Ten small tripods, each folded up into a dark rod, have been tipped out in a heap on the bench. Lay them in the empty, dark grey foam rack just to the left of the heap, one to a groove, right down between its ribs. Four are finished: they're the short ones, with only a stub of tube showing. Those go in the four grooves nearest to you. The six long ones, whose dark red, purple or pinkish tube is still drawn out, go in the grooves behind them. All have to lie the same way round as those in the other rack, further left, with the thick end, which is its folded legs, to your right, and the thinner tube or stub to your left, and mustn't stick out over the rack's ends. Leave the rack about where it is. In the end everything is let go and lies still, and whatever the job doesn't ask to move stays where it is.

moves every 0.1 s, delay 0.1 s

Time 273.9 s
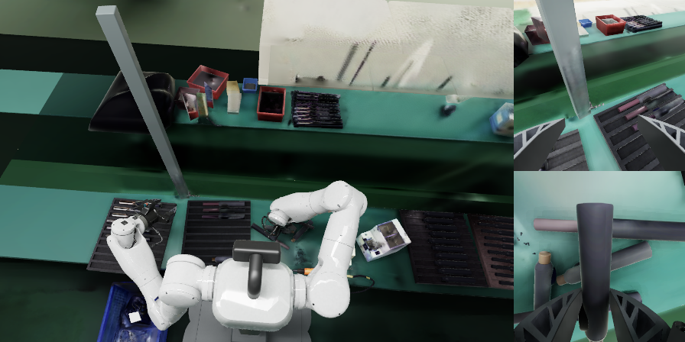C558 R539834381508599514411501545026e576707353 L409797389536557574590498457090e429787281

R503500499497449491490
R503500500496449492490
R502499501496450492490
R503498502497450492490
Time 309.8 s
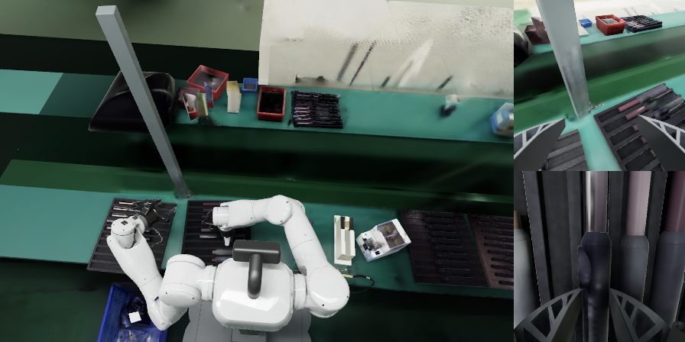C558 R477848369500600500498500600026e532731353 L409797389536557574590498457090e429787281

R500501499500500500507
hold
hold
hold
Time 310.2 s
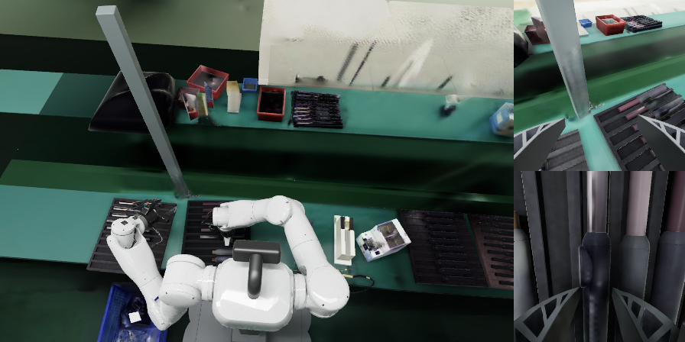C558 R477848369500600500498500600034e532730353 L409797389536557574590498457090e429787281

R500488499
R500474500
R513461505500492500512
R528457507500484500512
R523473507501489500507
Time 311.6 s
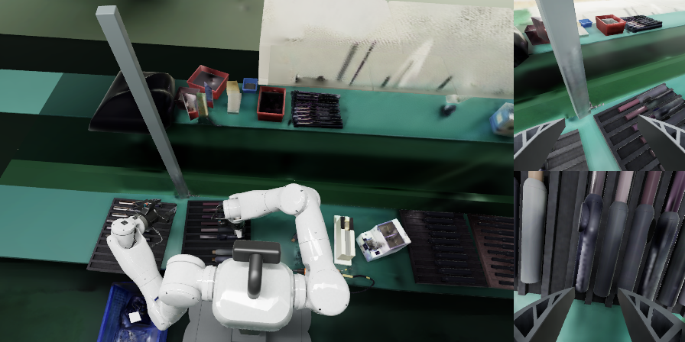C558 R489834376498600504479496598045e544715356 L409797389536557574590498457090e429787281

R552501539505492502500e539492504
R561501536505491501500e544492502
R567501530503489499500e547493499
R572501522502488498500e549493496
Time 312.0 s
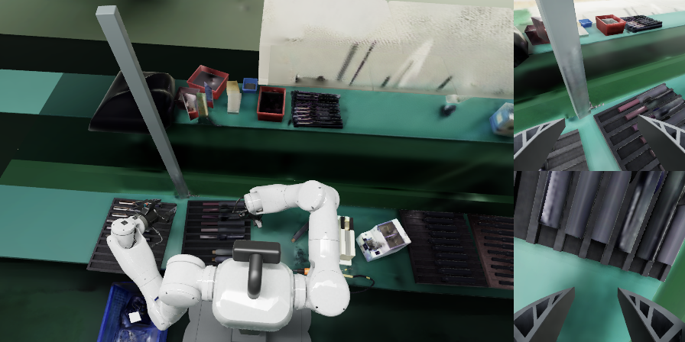C558 R510834391495599511465488593045e559712357 L409797389536557574590498457090e429787281

R574502513501487498500e550493492
R575503501498487498500e549494489
R574504492497487497500e547495486
R569504486496488496500e543496484
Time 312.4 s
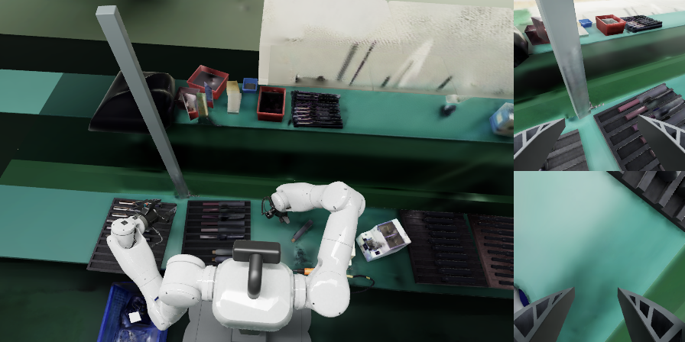C558 R539835393495599510446489583045e578710353 L409797389536557574590498457090e429787281

R562504481495489496500e538498483
R553503480495490497500e533499484
R543503480495492498500e527499485
R531503483496495498500e519500488
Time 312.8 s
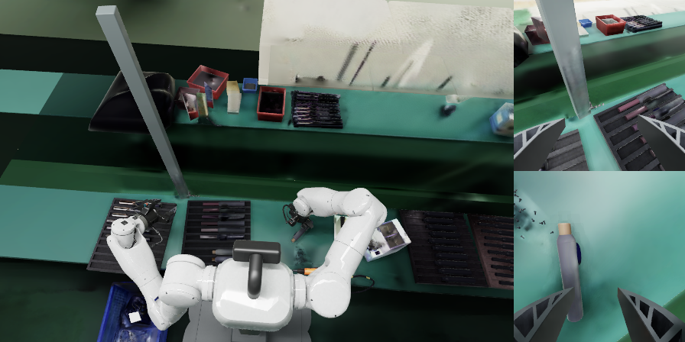C558 R562837385499600502432497573045e593709346 L409797389536557574590498457090e429787281

R519501490498497499500e511500493
R507500496e505499497
hold
hold
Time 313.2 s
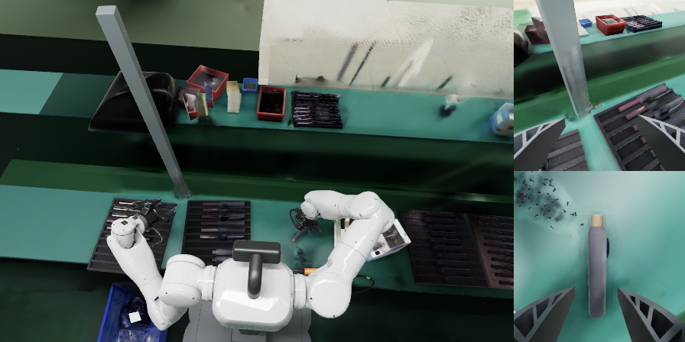C558 R569838381500600499429500570045e597709344 L409797389536557574590498457090e429787281

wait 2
R500505501
R500511501
R500516500
R499516500
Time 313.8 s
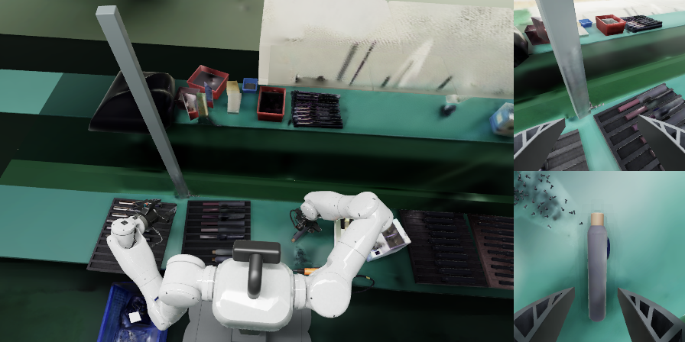C558 R569841381500600500429500570045e597711344 L409797389536557574590498457090e429787281

R499511500
R499511501
R499513502
R499515500
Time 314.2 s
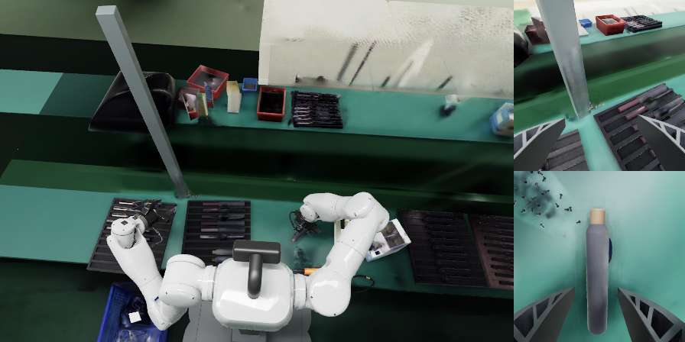C558 R569846381500600500429500570045e595715346 L409797389536557574590498457090e429787281

R499515500
R498510501
R498508501
R498508501
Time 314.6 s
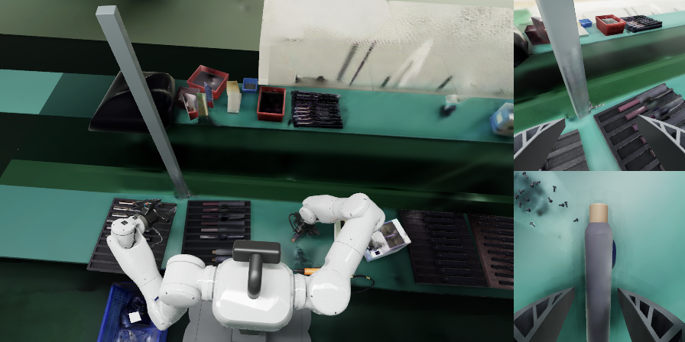C558 R569851381500600500429500570045e594718347 L409797389536557574590498457090e429787281

R499506500501500500460
R498502500501500500460
R498500500500500500468
R500500499499500500475
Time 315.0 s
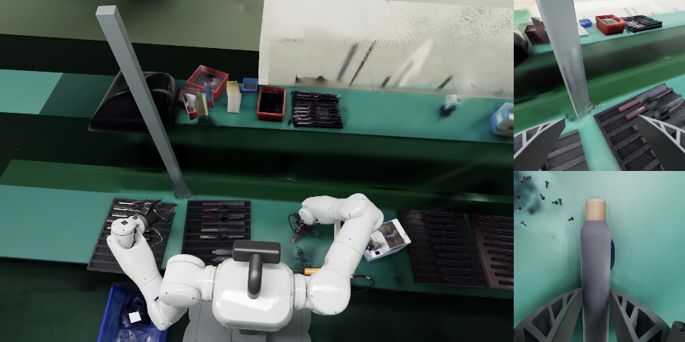C558 R569852382500600501429499570026e593720347 L409797389536557574590498457090e429787281

R500500499500500500475
R499500500500500500475
R499491500
R500482500
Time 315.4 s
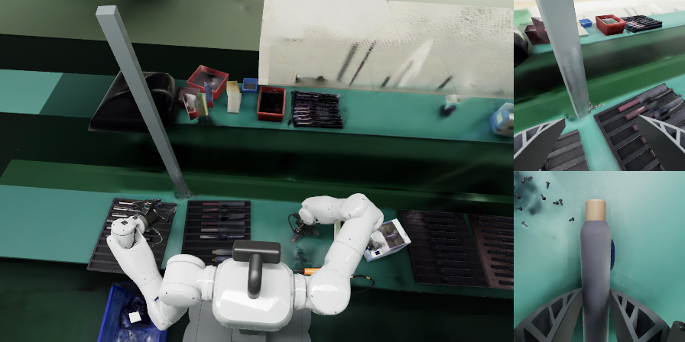C558 R569852381500600500429500570026e594719347 L409797389536557574590498457090e429787281

R486468497500508500490
R472460492500516500490
R475473496501531501490
R491491500501546501490
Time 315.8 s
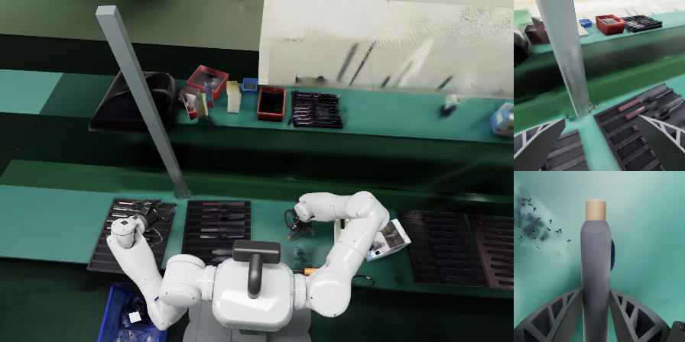C558 R563840380501600500444500583026e596713345 L409797389536557574590498457090e429787281

R500501499500551500490
R499500501500551501490
R498499501500529501490
R499499501500508501490
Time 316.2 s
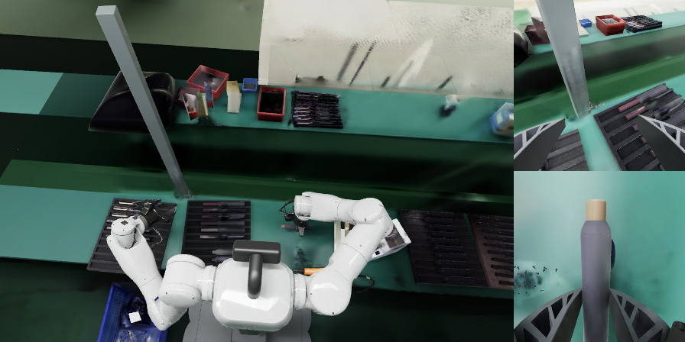C558 R562839379501600500508500600026e601718342 L409797389536557574590498457090e429787281

hold
hold
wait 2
R496500502e497500502
R484500504501499500490e489500508
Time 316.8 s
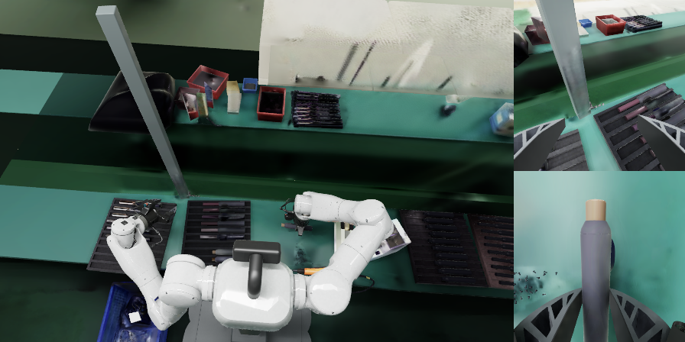C558 R562839380500600500512500599026e601719342 L409797389536557574590498457090e429787281

R468500508e478500515
R452500508501498501490e466500521
R438500507502497501490e456500524
R428500501502496500490e447501524
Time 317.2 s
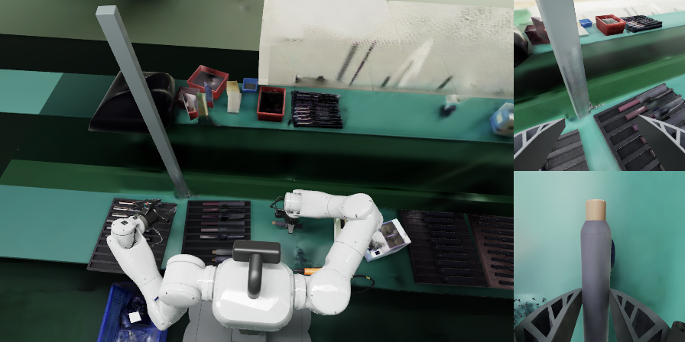C558 R544839383499600502511499599026e588719349 L409797389536557574590498457090e429787281

R420500494501495500490e440503521
R416500485501495500490e435503516
R415500476500495500490e433504510
R419500467499494500490e434504504
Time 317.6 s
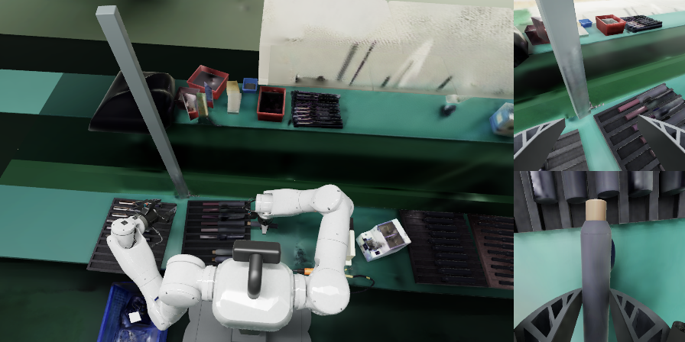C558 R511839379499600502506498600026e565720356 L409797389536557574590498457090e429787281

R426499462499494500490e439504498
R436499460499495499490e445504494
R448499462499496499490e454504492
R462499469499496499490e466503492
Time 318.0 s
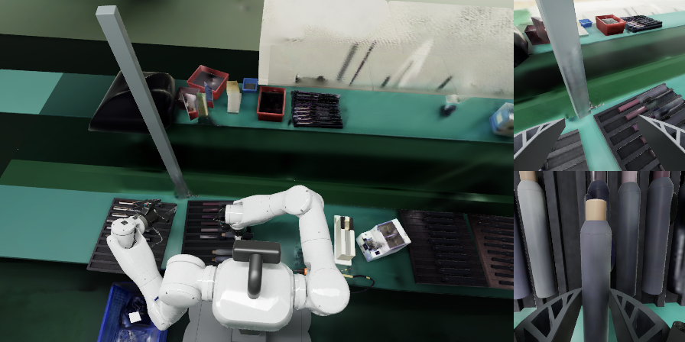C558 R487839366499600500501500600026e546722357 L409797389536557574590498457090e429787281

R478499480e480501495
R491500492e492500498
hold
hold
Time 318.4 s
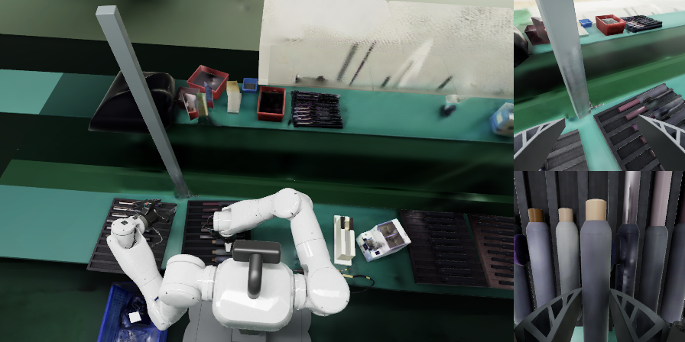C558 R479839360500600500499500600026e537723355 L409797389536557574590498457090e429787281

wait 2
R501506500
R501512501
R501516501
R501510500
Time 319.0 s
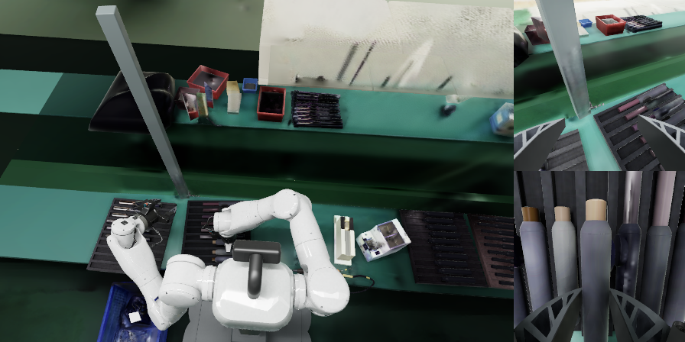C558 R479841360500600500499500600026e537724355 L409797389536557574590498457090e429787281

R501510499e493501498
R500513500e492503497
R502514501
R501511501
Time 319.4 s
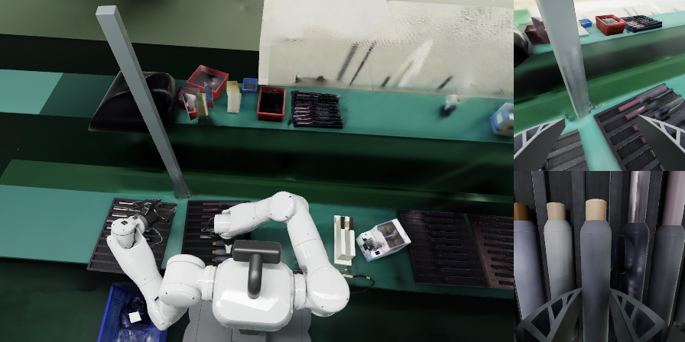C558 R479846360500600500499500600026e534726354 L409797389536557574590498457090e429787281

R501508500
R500504500501499500514
R500502500501499500509
R500501500500500500507
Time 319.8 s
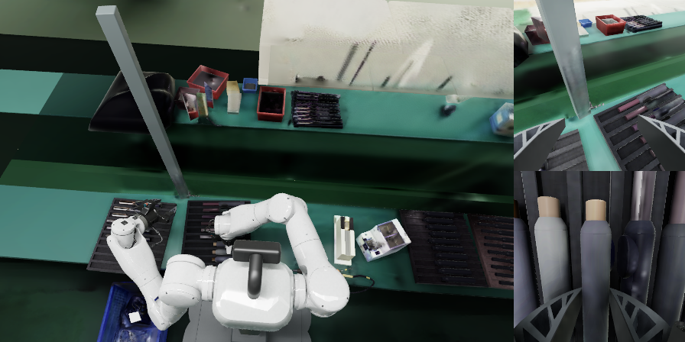C558 R479849360500600501498500600035e534728354 L409797389536557574590498457090e429787281

hold
hold
hold
R501488499
R501476499
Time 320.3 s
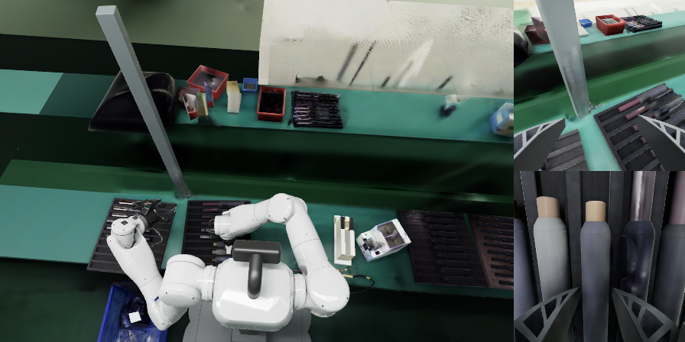C558 R479848360500600500498500600034e534727354 L409797389536557574590498457090e429787281

R509468502501500501525
R520468501500500501525
R527467501500500500540
R526467501500500500532e520460501
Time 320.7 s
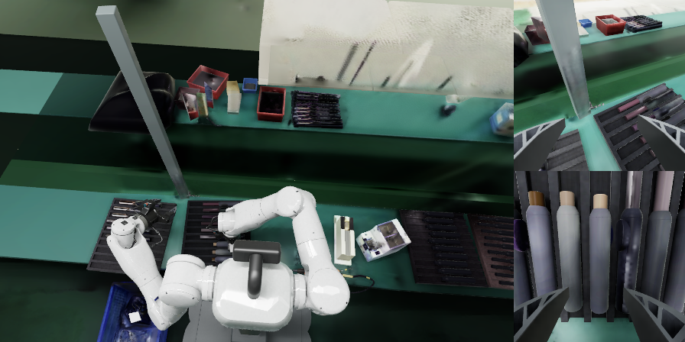C558 R485837359500600500498500600063e540717356 L409797389536557574590498457090e429787281

R526467501500500500520e516457497
R528468502501500500505
R518481501
R505493501e503490498
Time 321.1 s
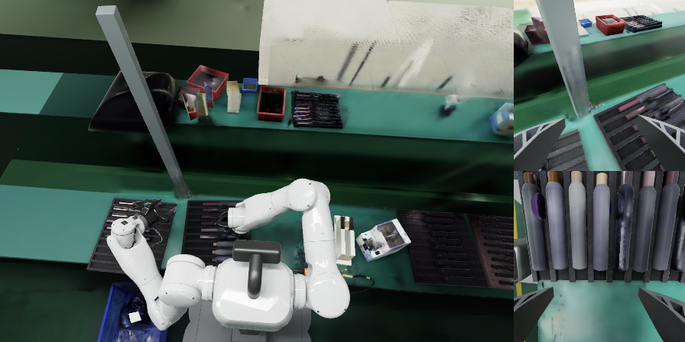C558 R495825359500600500498500600089e548704355 L409797389536557574590498457090e429787281

R499498500e496496498
hold
hold
hold
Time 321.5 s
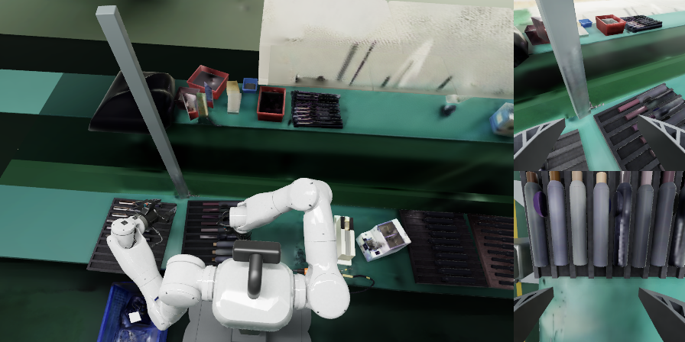C558 R495824359499600500498500600089e549701354 L409797389536557574590498457090e429787281

hold
R507499505501502499500e503497500
R528495517501508498500e517490499
R554488529502516497500e536482497
R575482534503523497500e552476492
R584479528502527498500e561474486
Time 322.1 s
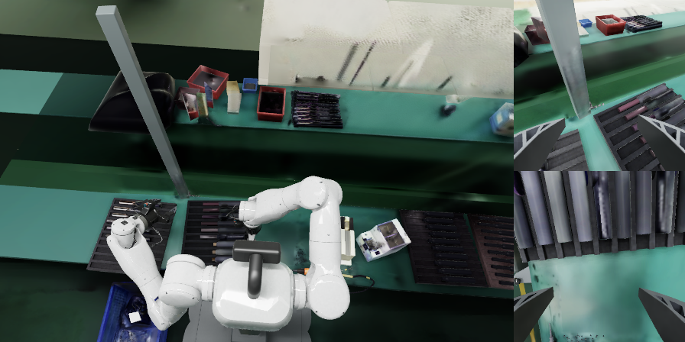C558 R510821366503600502514498599089e558697353 L409797389536557574590498457090e429787281

R584478517501529500500e564476479
R574480505500528502500e562480473
R559484495499525503500e555486472
R541488491499520504500e543492475
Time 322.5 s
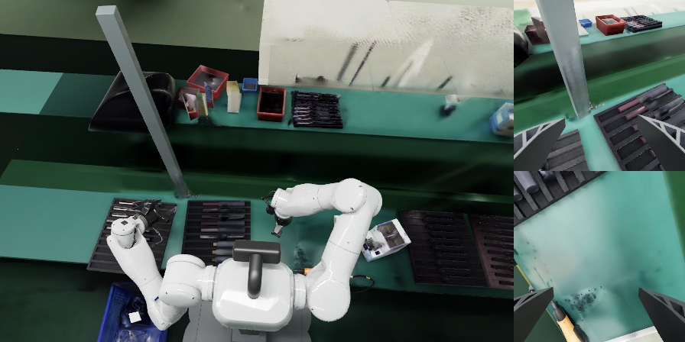C558 R542812370503600501550497586089e581688344 L409797389536557574590498457090e429787281

R522493493499512503500e526496483
R509498497499505501500e511499493
R502500499
hold
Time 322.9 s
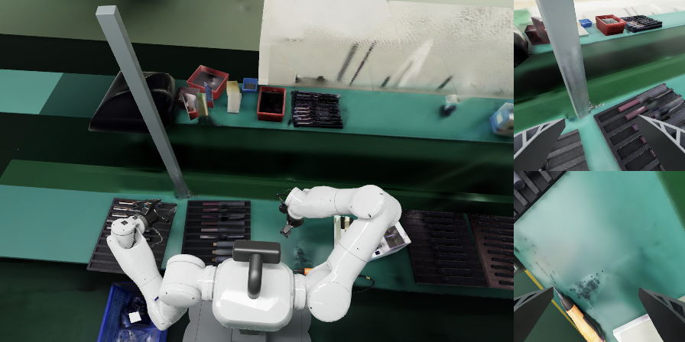C558 R550810367500600500562500578089e591686338 L409797389536557574590498457090e429787281

hold
hold
hold
hold
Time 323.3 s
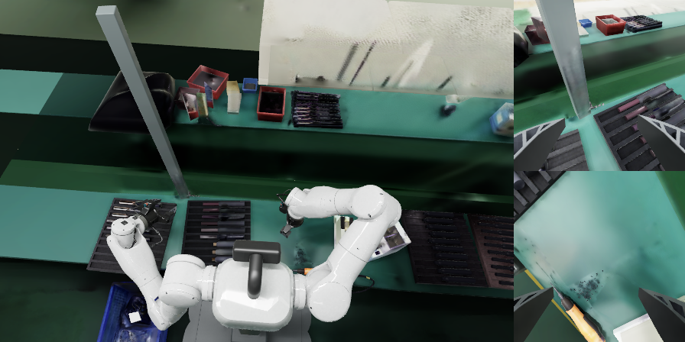C558 R550810367500600500562500578089e591686338 L409797389536557574590498457090e429787281

hold
hold
hold
hold
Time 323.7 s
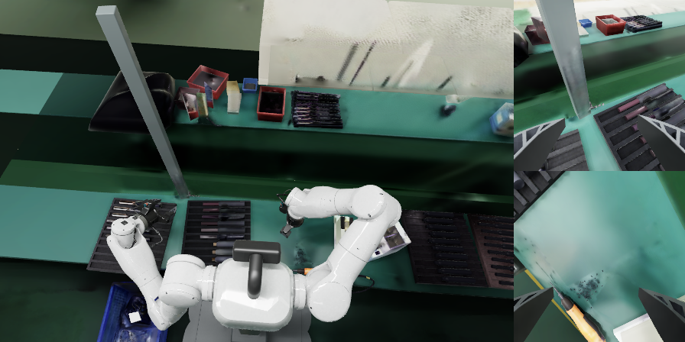C558 R550810367500600500563500578089e591686338 L409797389536557574590498457090e429787281

hold
hold
hold
hold
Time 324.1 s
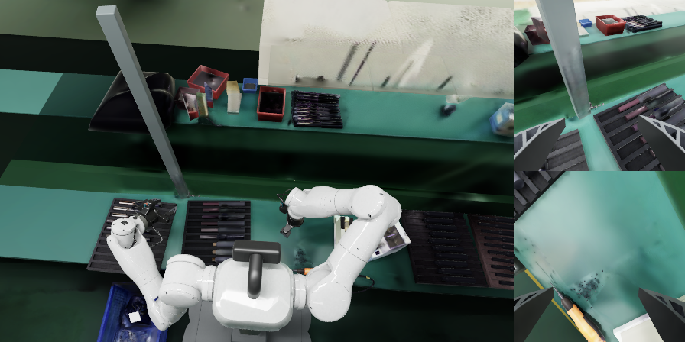C558 R550810367500600500563500578089e591686338 L409797389536557574590498457090e429787281

done
